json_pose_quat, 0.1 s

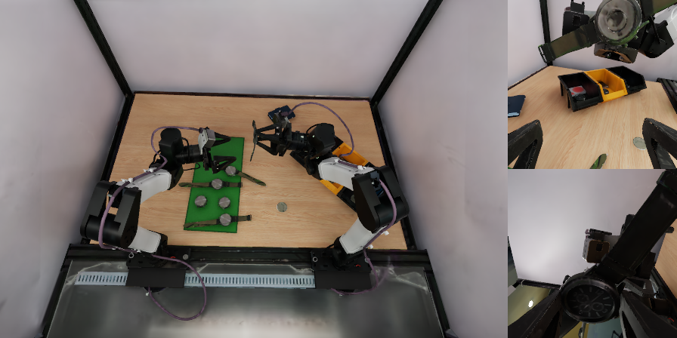R 297 -12 299, 2 99 13, 9 13 -99, 44. L 296 77 230, 24 -97 -7, -97 -24 6, 80. Camera -203 19 972, 50 -2 -87, 1 -100 3
{"right": {"position": [0.297, -0.012, 0.299], "rotation": [0.750, -0.660, -0.024, -0.040], "gripper": 0.044}, "left": {"position": [0.296, 0.077, 0.230], "rotation": [0.437, 0.590, -0.432, 0.523], "gripper": 0.080}}

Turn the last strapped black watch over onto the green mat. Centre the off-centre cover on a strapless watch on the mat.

{"right": {"rotation": [0.750, -0.660, -0.025, -0.040], "gripper": 0.034}, "left": {"position": [0.296, 0.055, 0.292], "rotation": [0.386, 0.398, -0.564, 0.612]}}
